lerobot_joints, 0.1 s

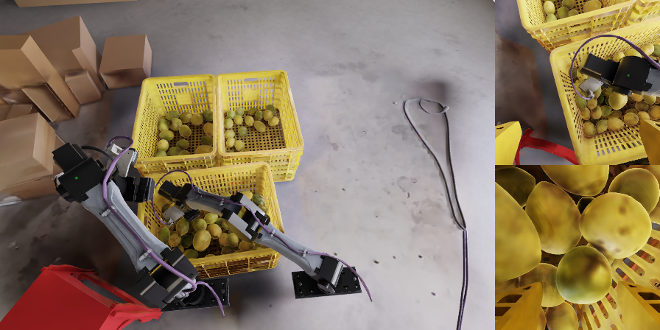R joints 56 168 143 -47 7 -70, 349 271 94, 27 17 -95, 77 55 31, 60. L joints 40 80 97 -85 22 49, 249 342 498, 50 -5 -86, -21 -98 -6, 93. Camera -135 43 1158, 54 -3 -84, -8 -100 -1
{"right_j1.pos": 56.3, "right_j2.pos": 168.5, "right_j3.pos": 142.7, "right_j4.pos": -47.3, "right_j5.pos": 7.2, "right_j6.pos": -70.3, "right_grip.pos": 64, "left_j1.pos": 40.4, "left_j2.pos": 79.9, "left_j3.pos": 96.9, "left_j4.pos": -85.1, "left_j5.pos": 21.5, "left_j6.pos": 49.2, "left_grip.pos": 100}

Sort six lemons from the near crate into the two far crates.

{"right_j1.pos": 56.3, "right_j2.pos": 169.8, "right_j3.pos": 144.8, "right_j4.pos": -47.5, "right_j5.pos": 7.3, "right_j6.pos": -70.1, "right_grip.pos": 64, "left_j1.pos": 40.4, "left_j2.pos": 79.9, "left_j3.pos": 96.9, "left_j4.pos": -85.1, "left_j5.pos": 21.5, "left_j6.pos": 49.2, "left_grip.pos": 100}
